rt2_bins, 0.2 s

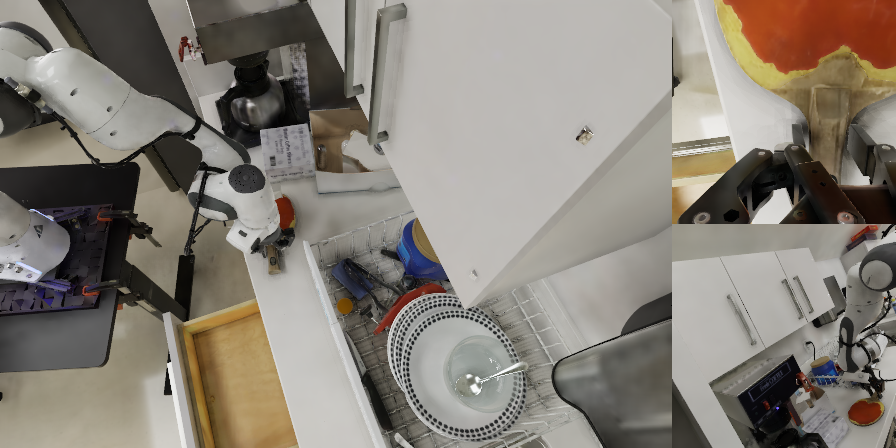R 598 -44 16, 0 -2 -100, 99 12 0, 39. Camera 739 -510 1071, 3 45 -89, 100 -8 -1

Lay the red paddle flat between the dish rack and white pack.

0 128 128 129 128 128 129 237
